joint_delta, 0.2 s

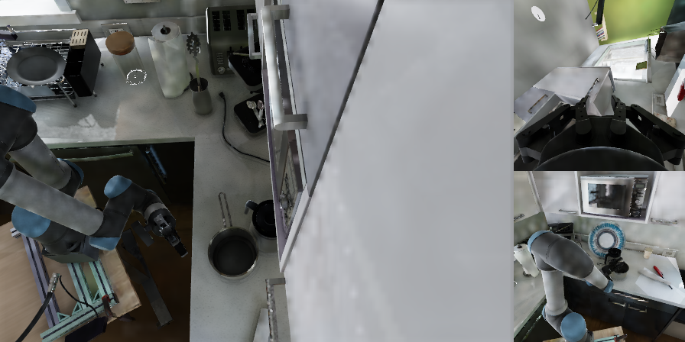R joints -197 -80 139 -93 -237 250, 483 -150 293, 50 -72 48, 28 -39 -88, 45. Camera 686 -410 1238, 3 45 -89, 100 -7 0

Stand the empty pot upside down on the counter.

R489539511646288646501
